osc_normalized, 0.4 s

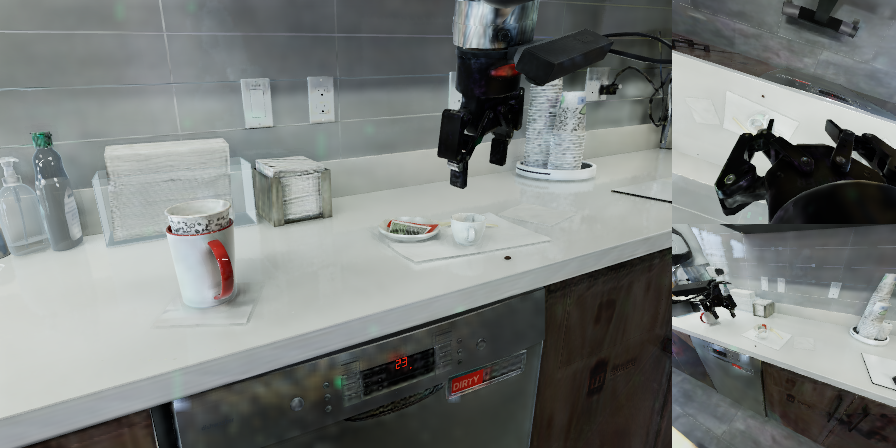R 487 4 165, 19 -13 -97, -28 94 -18, 88. Camera 33 399 286, 88 -36 -30, -39 -92 -4

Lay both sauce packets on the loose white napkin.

[0.281, -0.050, -0.066, 0.029, 0.064, 0.138, -1.00]
